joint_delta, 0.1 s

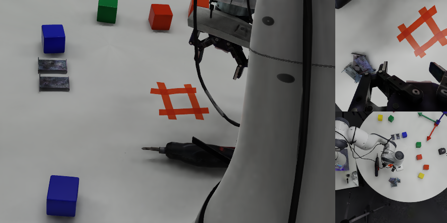R joints 5 30 -21 -113 10 138 16, 577 -172 81, -7 -4 -100, 61 79 -8, 84. Camera -121 205 701, 65 -27 -71, -19 -96 20

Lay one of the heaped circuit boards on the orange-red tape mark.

R447551476573522464522501
